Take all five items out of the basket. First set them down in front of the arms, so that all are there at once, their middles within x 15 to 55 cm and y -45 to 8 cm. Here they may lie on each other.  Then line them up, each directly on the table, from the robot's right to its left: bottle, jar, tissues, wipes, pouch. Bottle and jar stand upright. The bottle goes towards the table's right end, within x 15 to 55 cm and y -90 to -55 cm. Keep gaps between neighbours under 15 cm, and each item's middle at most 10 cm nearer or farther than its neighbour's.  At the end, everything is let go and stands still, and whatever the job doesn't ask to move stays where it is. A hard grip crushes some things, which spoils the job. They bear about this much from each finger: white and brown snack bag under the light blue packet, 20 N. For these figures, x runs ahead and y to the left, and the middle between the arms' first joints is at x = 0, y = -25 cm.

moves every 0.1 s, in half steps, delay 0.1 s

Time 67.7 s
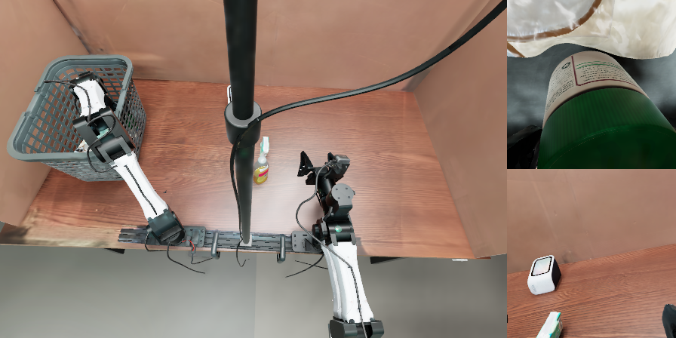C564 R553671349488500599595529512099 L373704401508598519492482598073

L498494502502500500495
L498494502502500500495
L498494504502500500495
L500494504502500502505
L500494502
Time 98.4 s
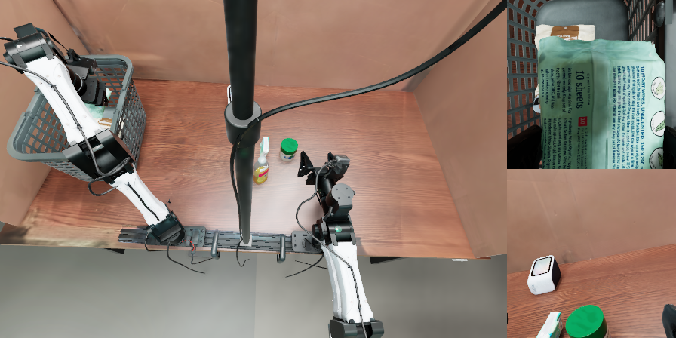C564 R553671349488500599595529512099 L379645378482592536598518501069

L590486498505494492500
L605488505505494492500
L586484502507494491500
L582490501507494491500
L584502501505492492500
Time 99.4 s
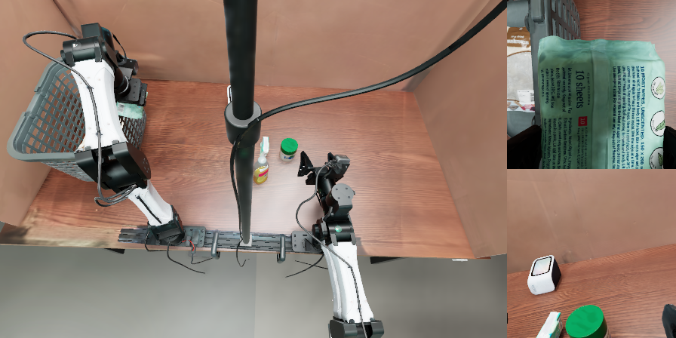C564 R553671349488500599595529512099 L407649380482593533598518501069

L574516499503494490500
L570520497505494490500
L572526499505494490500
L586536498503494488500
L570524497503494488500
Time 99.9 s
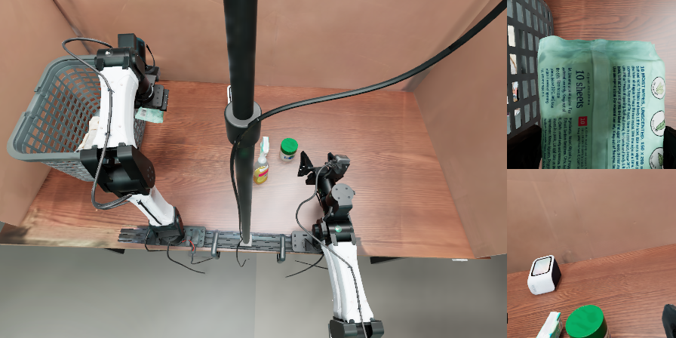C564 R553671349488500599595529512099 L422657382483593533598517501069

L566528496503494488500
L570530499503494490500
L582540499501496488500
L566530496501496488500
L562534496501494488500
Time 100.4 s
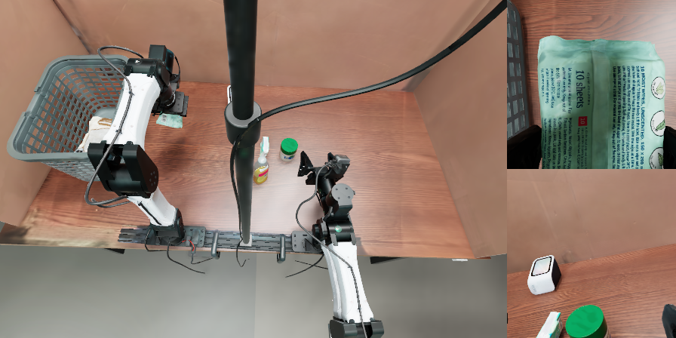C564 R553671349488500599595529512099 L434666384485594532599516500069

L568540498501494490500
L580550497499496488500
L564540494497496490500
L560546494497496490500
L566556498497496490500
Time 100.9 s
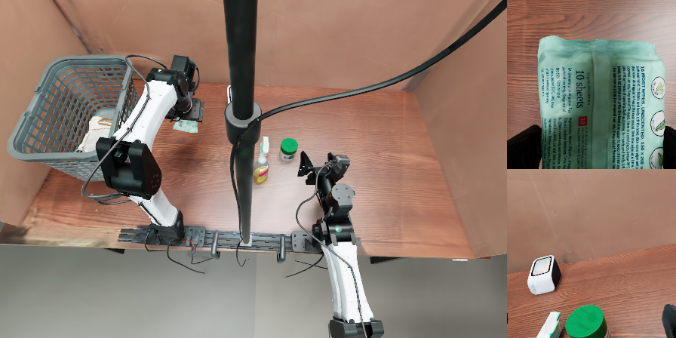C564 R553671349488500599595529512099 L444672385486593534599515500069

L578570495493498490500
L562556492491496491500
L560556492493496490500
L562558496497496490500
L574570493495498490500
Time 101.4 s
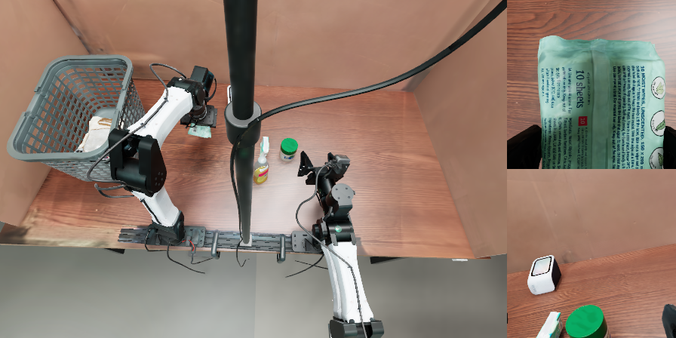C564 R553671349488500599595529512099 L454682386488593534599513500069

L557560488491498491500
L555560488491498491500
L560562492495498490500
L571574489493500490500
L557562482491498493500
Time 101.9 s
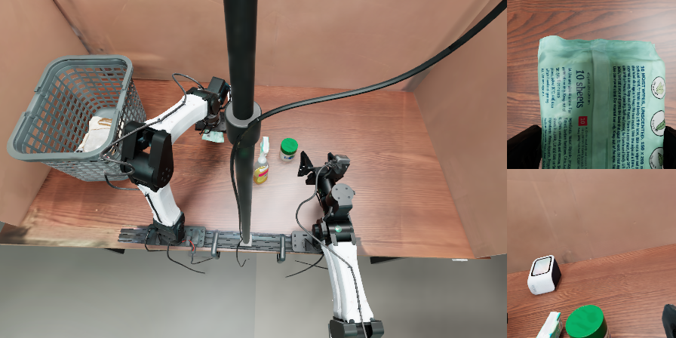C564 R553671349488500599595529512099 L465693388490593535599511498069

L553562483491498493500
L557564488495498492500
L565576486493498492500
L551566481491498493500
L539562479491498493500
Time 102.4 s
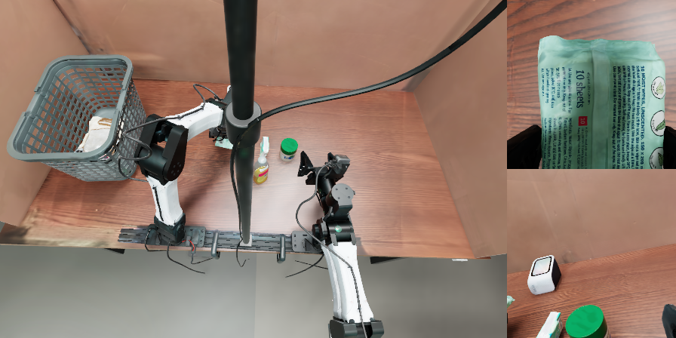C564 R553671349488500599595529512099 L475705388492593535599510496069

L531558484493498492500
L529562482494498494500
L527560478492498495500
L523544478492498495500
L519536481494498494500
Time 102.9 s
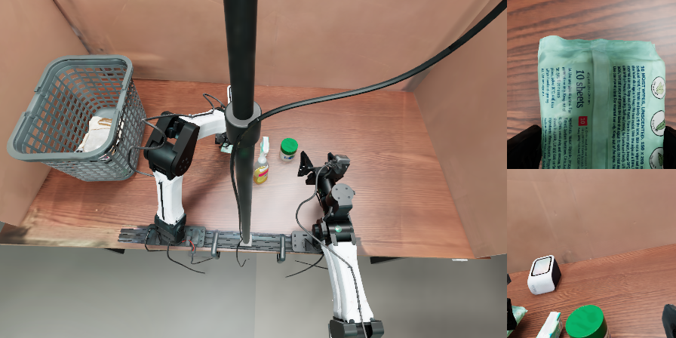C564 R553671349488500599595529512099 L479715388493594535600509496069

L517534481494498494500
L515536479492500495500
L513536479492500497500
L513534481492500495500
L513532481494500494500
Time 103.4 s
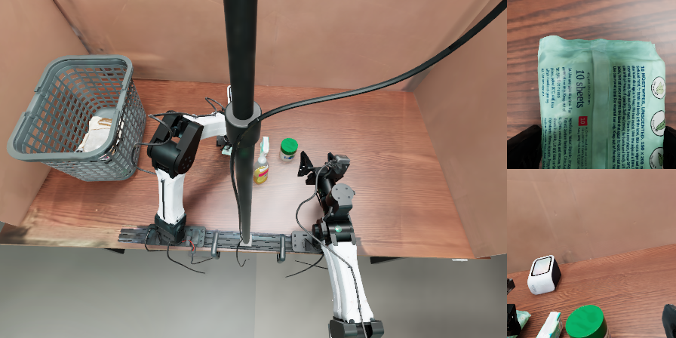C564 R553671349488500599595529512099 L480718389493593535600508497069

L513530479494500494500
L513526479492500497500
L513520479492500497500
L513516481494500494500
L513512483494500494500
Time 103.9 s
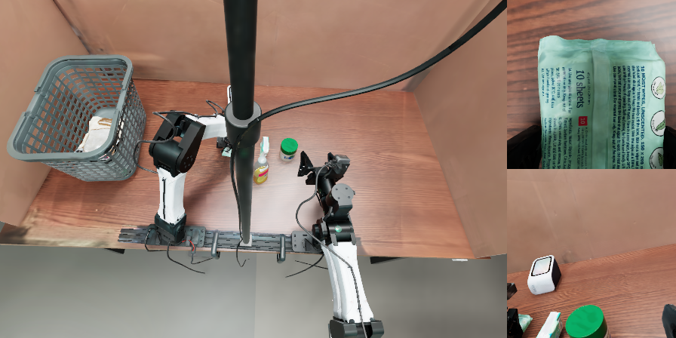C564 R553671349488500599595529512099 L479721388493593535600509497069

L513512481494500494500
L515512483494500494500
L513512483494500494500
L511510487494500494500
L507508489496500496500
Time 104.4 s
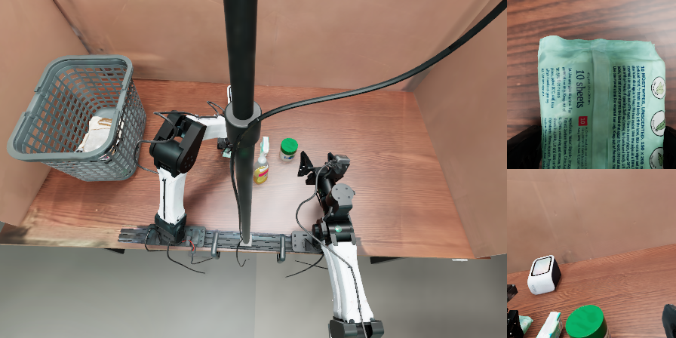C564 R553671349488500599595529512099 L480722387494594534600508497069

L506504494
L504502496
hold
hold
hold
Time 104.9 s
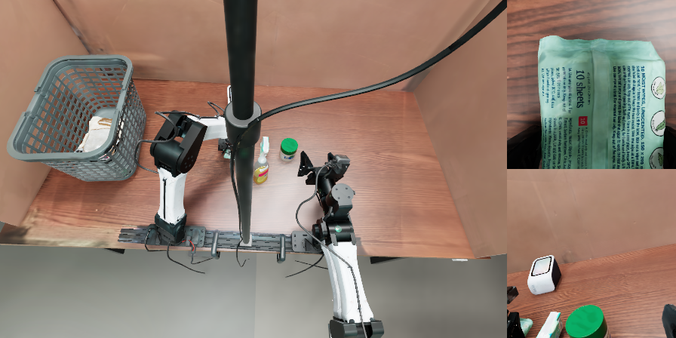C564 R553671349488500599595529512099 L481723386495594533600506497069

L498500500500500500526
L498500500500500500526
L498500500500500500513
hold
hold
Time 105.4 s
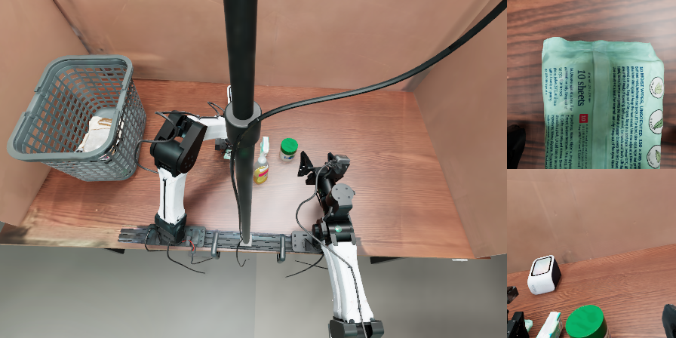C564 R553671349488500599595529512099 L481723386495594533600506497094

hold
L498464496
L498426494
L474386502504500500500
L457354521514498495500
L440338534520498493500
L418342535520498495500
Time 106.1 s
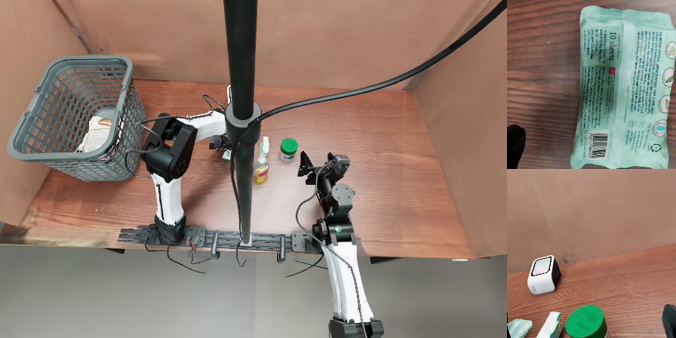C564 R553671349488500599595529512099 L473709381492596527600509498094

L412354530518502497500
L409360526516504499500
L407362522516504499500
L405362522518506499500
L403364518518506499500
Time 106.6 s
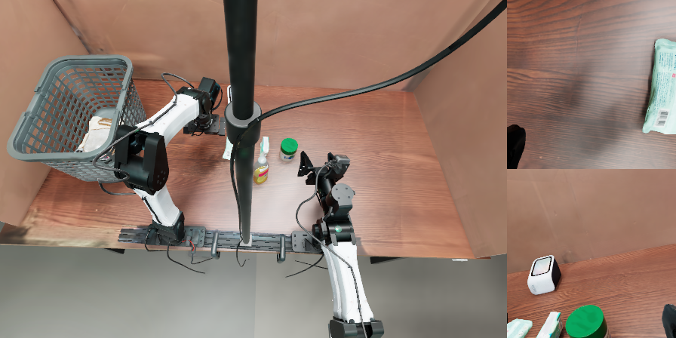C564 R553671349488500599595529512099 L455689383490595528599510502094

L401364515518506501500
L399366513518508501500
L396368509518508501500
L392374507518508503500
L390378505518508503500
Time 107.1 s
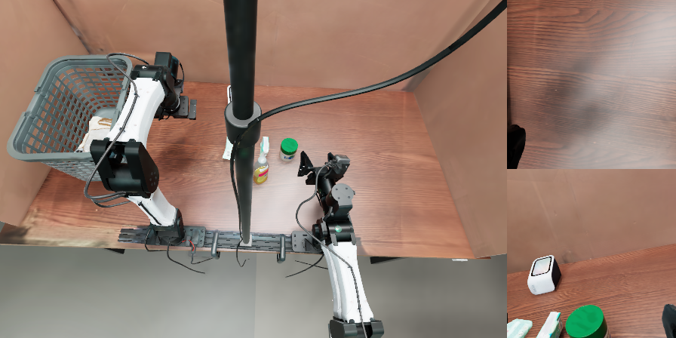C564 R553671349488500599595529512099 L433668384489594531599510505094

L402396504516510503500
L416418505514510503500
L426440505508510501500
L448458505506510502500
L442458506508508501500
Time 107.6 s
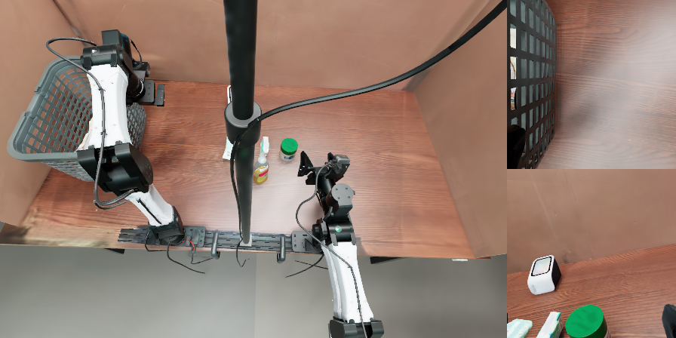C564 R553671349488500599595529512099 L412652384488592537599510507094

L434458502508508501500
L418454499510506501500
L438462500510506501500
L440468502510508501505
L434472500508508501505
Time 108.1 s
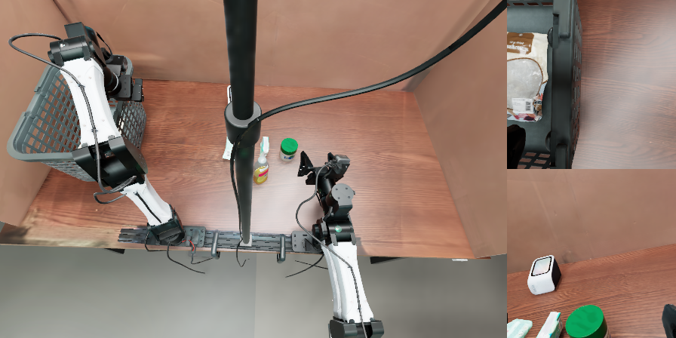C564 R553671349488500599595529512099 L399647383489591539599509507096

L416472499508506501500
L436476500508506501500
L438484502508508501500
L434488502506508502500
L418494501506506504500
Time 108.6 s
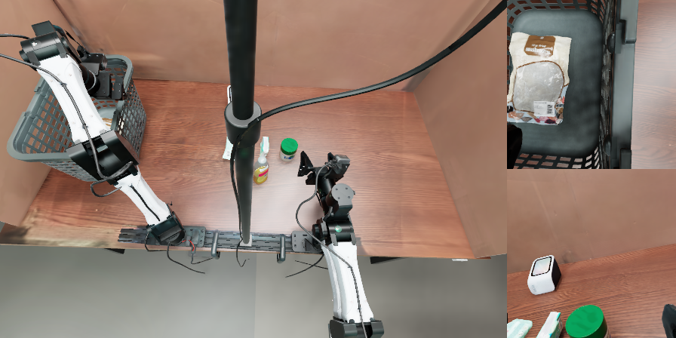C564 R553671349488500599595529512099 L385646383489591540599508508098

L436496500506506504500
L442508502504508502500
L442514504504508502500
L430526507502508502500
L444520504502506504500
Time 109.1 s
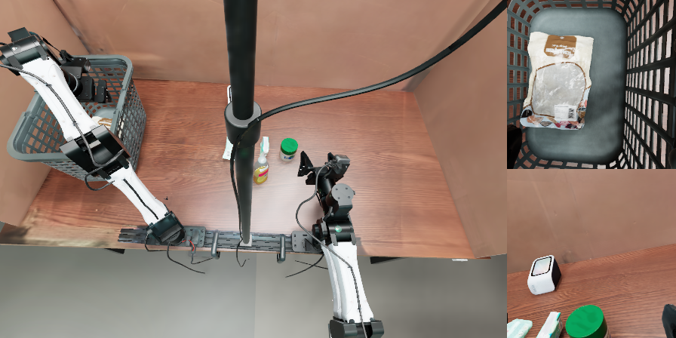C564 R553671349488500599595529512099 L372651384490592539599508507098

L452528507502508504500
L454534509502508504500
L450556509498506502500
L460556505496504498500
L464560504494504498500
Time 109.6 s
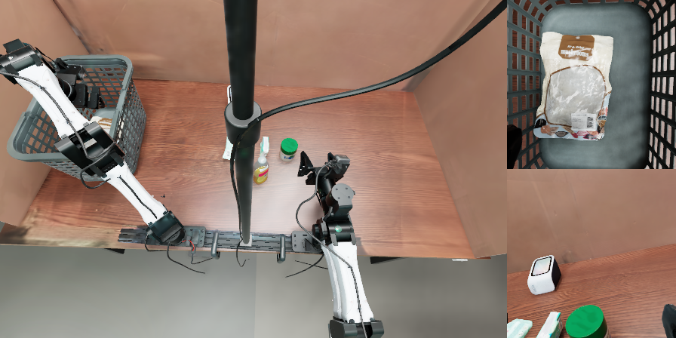C564 R553671349488500599595529512099 L362660386490592538599509505098

L464562504494506502500
L460570505494506502500
L468562498492504501500
L470554496492502503500
L470544498494502504500
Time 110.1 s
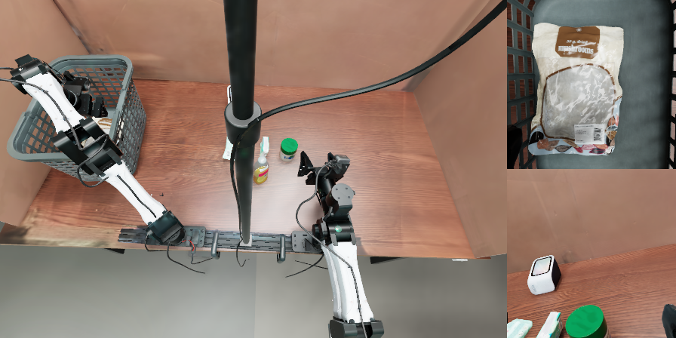C564 R553671349488500599595529512099 L357673388492594534600508503098

L472540496494502504500
L474538496494502504500
L474534494494500504500
L476526494
L477522491
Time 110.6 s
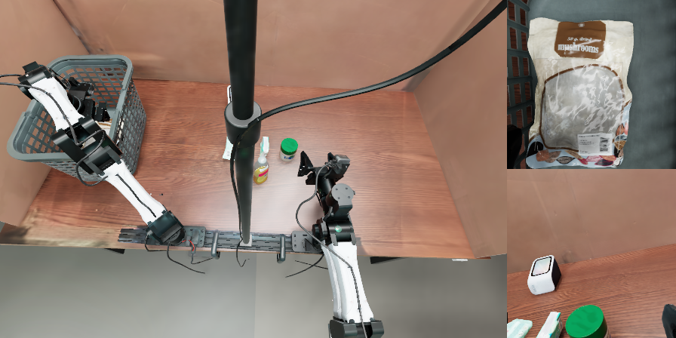C564 R553671349488500599595529512099 L355680389492594532600508502098

L477522491
L477522491496502502500
L478520493
L480516493
L480504495
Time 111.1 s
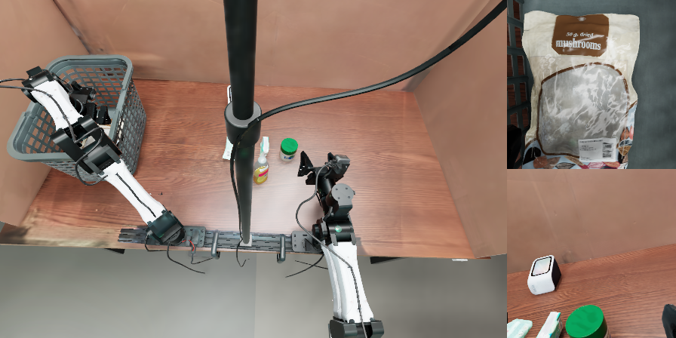C564 R553671349488500599595529512099 L354686389493595530600507501098

L482496493500500506500
L482496493500500506500
L482496493500500506500
L482496493
L486496493
L490496497
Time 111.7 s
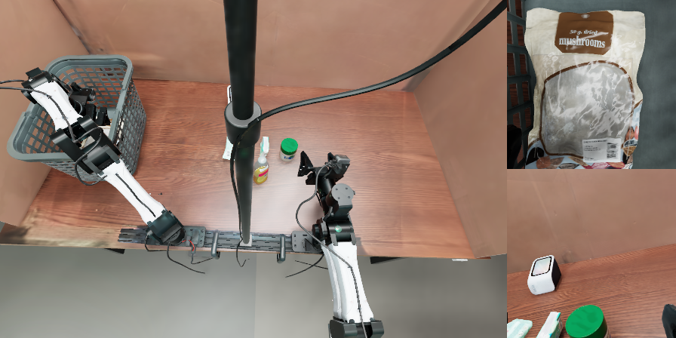C564 R553671349488500599595529512099 L352686388492595530600508501098

L494496500
L498496502
L498496502
L498496502
L498496502
L498496502
L498496502
L498496502
hold
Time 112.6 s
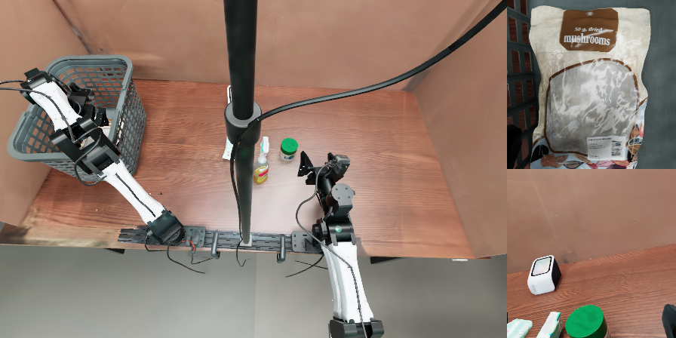C564 R553671349488500599595529512099 L352685388491595530600510501098

hold
hold
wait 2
L494530502498500500500
L486560505496500500500
L494562496492498497500
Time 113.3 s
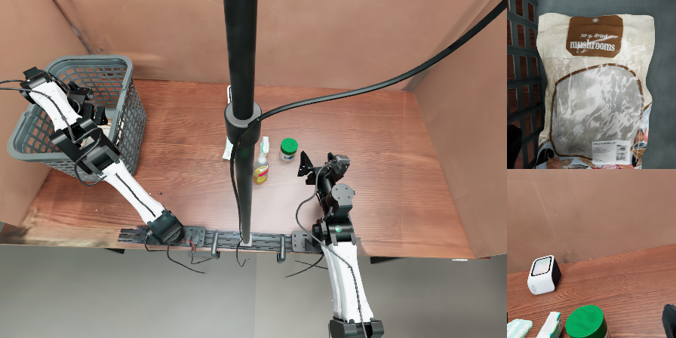C564 R553671349488500599595529512099 L350685390488594532599512501098

L497584488486498493500
L493586490488500495500
L497574490490500497500
L501572486488500495500
L503564488490500497500
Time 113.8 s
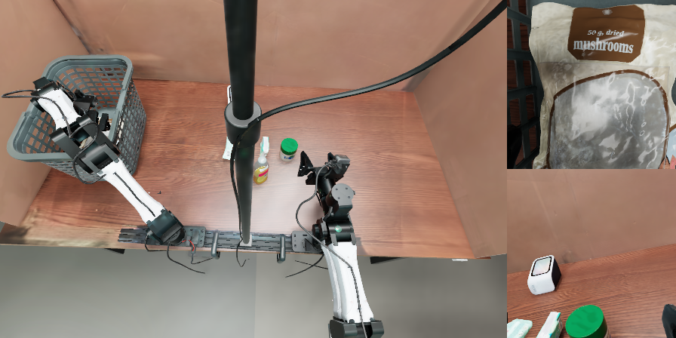C564 R553671349488500599595529512099 L347697391488595530599512501098

L503556490492500497500
L507556488492500495500
L507552489494500494500
L509548487494500494500
L511540485492500495500
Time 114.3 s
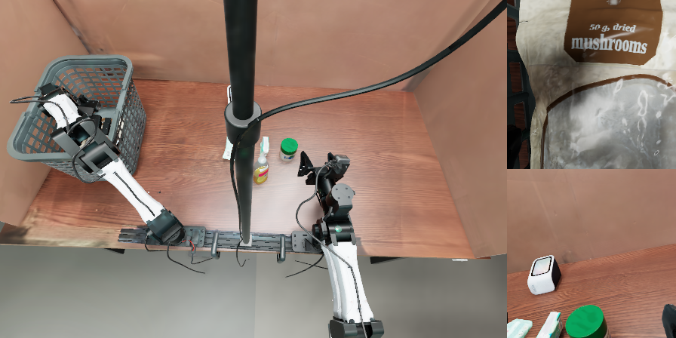C564 R553671349488500599595529512099 L345704391487595529599513501098

L511538487492500495500
L509538489494500494500
L509542489494502494500
L509546489494502494500
L511548487494502494500
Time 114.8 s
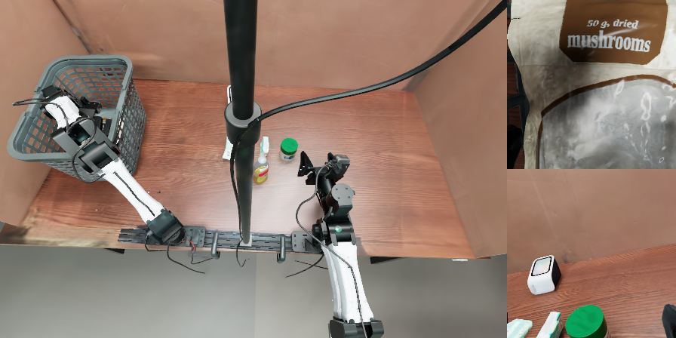C564 R553671349488500599595529512099 L345706392487595529599513501099

L513548485491500493500
L515544483491500491500
L515542483491500493500
L515542483491500493500
L515542483491500491500
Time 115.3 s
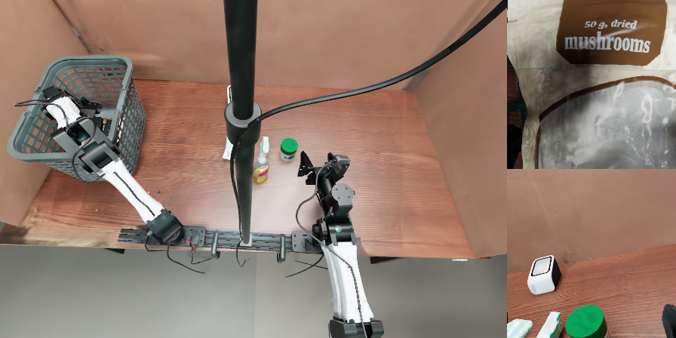C564 R553671349488500599595529512099 L344707392486594530599514501099

L515534483491500493500
L513528485491500493500
L511518489494500494500
L506510494
L506510496496500498495
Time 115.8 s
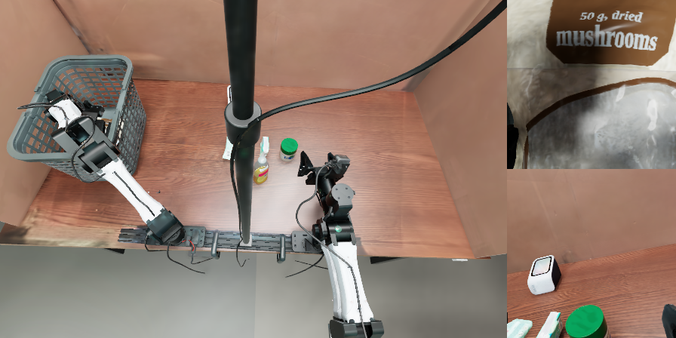C564 R553671349488500599595529512099 L345710391488595528599512501099

L504510496496500498495
L504510496498500498495
L502508496498500498495
L502508496498500500495
L500506496496500500495
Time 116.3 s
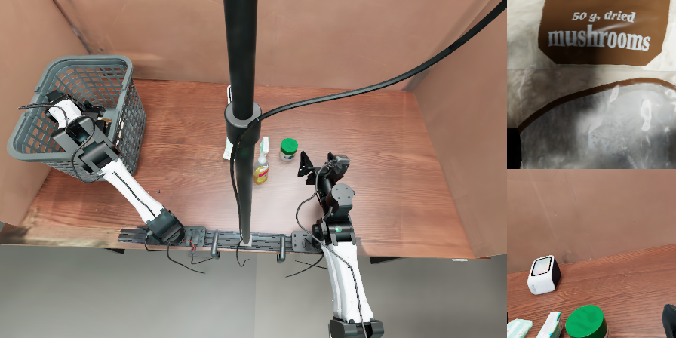C564 R553671349488500599595529512099 L346711391490595528599510501090

L500506494496500500495
L496506496496500502495
L494506496496500502495
L494504496496500504495
L494504496496500504495
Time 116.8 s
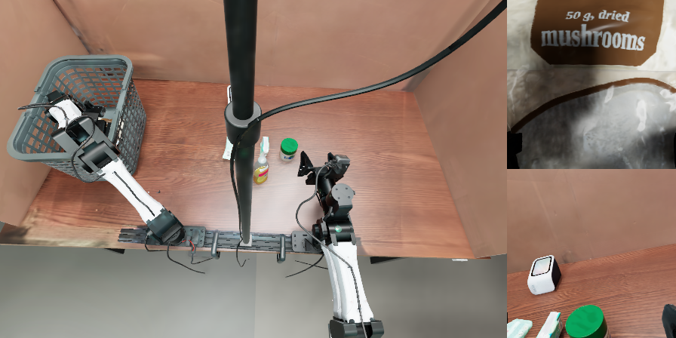C564 R553671349488500599595529512099 L347711391491595529600509500082

L494504496496500504495
L494504496496500504495
L494504496496500504495
L494506496496500504495
L496506496496500504495
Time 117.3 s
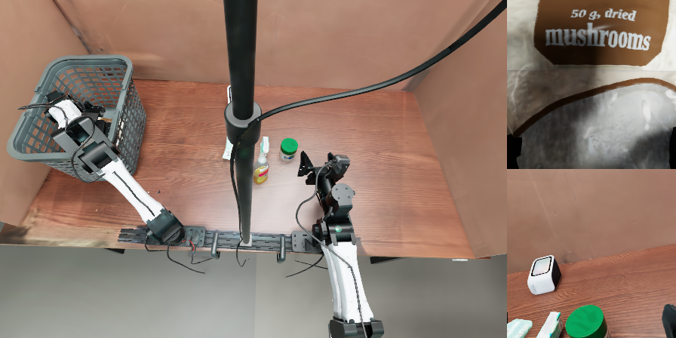C564 R553671349488500599595529512099 L347711391491595529600509501077

L498506496496500502495
L498506494494500502495
L498506496496500502495
L498506498496500504495
L498506498496500502495
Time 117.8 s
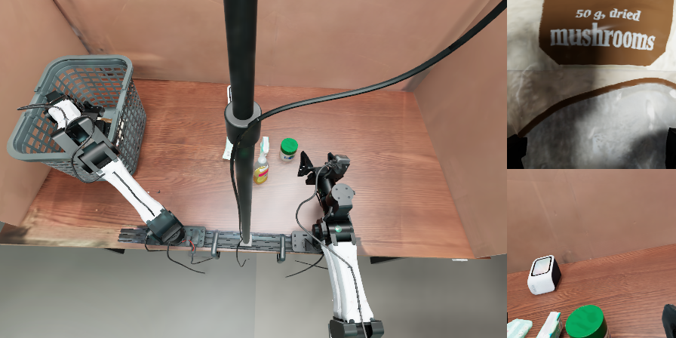C564 R553671349488500599595529512099 L346711391491595529600509501072

L500506496494500502495
L498506498496500502508
L498506498
L498506498
L498506498
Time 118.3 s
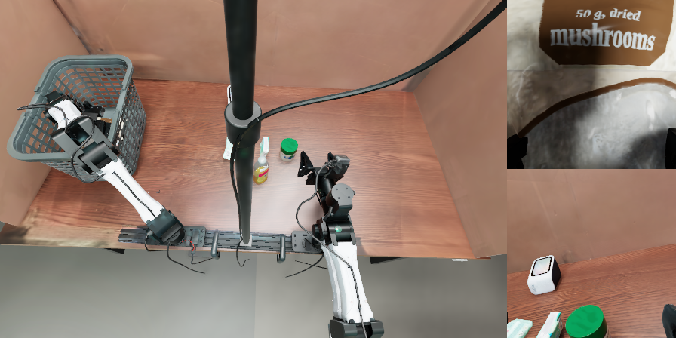C564 R553671349488500599595529512099 L346711391491595529600509501072

L498506498
L498506498
L498506498
L498506498
L506468494496500504500
L511430489496500506500
L515382483501502512500
L505332492511502521500
L493336509518502527500
L484352525524504529500
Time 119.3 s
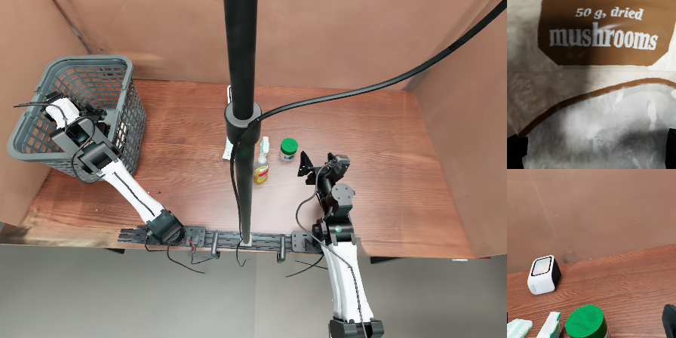C564 R553671349488500599595529512099 L351705383495598519600505501072

L489336521526504528500
L493356516524504525500
L495314514528504530500
L491330519528504530500
L491354521526504526500
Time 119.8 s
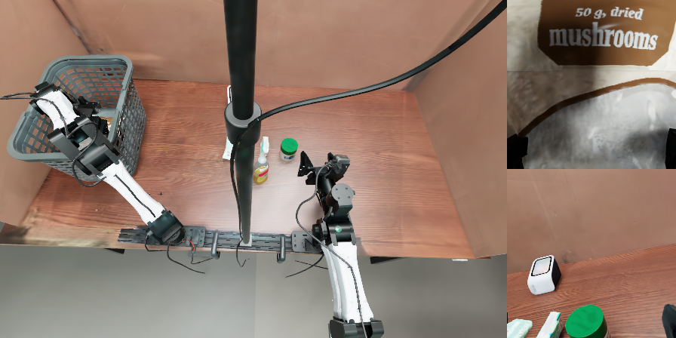C564 R553671349488500599595529512099 L352695382492597522600509500072

L499338512526504528500
L501358510524504525500
L504316506528504530500
L501330510528504530500
L499354514526502528500
